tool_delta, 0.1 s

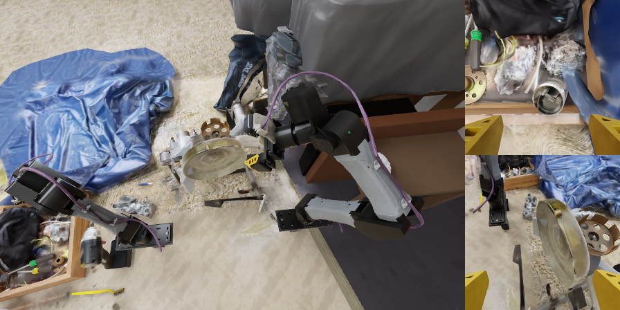R 34 531 310, -80 59 9, 7 -7 100, 83. L -759 885 260, -53 84 -15, -23 3 97, 68. Camera 1107, -2 88 47, 100 2 0

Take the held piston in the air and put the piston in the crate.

R500500500500500500501 L510506499498503498499
